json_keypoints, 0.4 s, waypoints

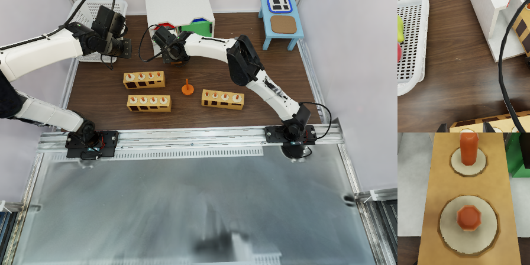R 416 73 30, 65 12 -75, 16 -99 -2, 67. L 317 255 172, 68 1 -74, -10 -99 -10, 29. Camera -291 -23 746, 39 -1 -92, -3 -100 0
{"right": {"points": [338.8, 58.6, 120.9, 409.5, 116.0, 31.3, 423.4, 29.7, 29.7]}, "left": {"points": [235.3, 253.4, 260.4, 314.3, 230.0, 169.7, 319.0, 279.0, 174.6]}}

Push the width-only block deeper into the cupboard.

{"right": {"points": [301.7, 46.6, 178.5, 373.9, 103.4, 89.6, 387.3, 15.9, 88.6]}, "left": {"points": [235.4, 253.4, 260.5, 314.2, 229.6, 169.5, 319.0, 279.5, 174.6]}}
